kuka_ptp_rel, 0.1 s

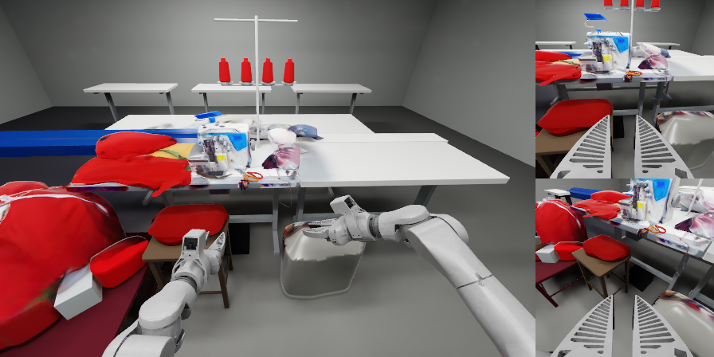R joints -47 -34 -6 -112 10 -50 43, 589 -136 87, 56 56 -61, 71 -70 0, 31. L joints 81 1 5 -134 2 36 2, 539 185 107, 93 -5 -38, -5 -100 0, 39. Base. Camera 48 24 651, 84 -2 -54, -1 -100 1

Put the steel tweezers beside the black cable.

R: GRIP(30.6)
L: GRIP(38.4)
SET_base({forward 4.7, left 0.3, turn_left 0.00})
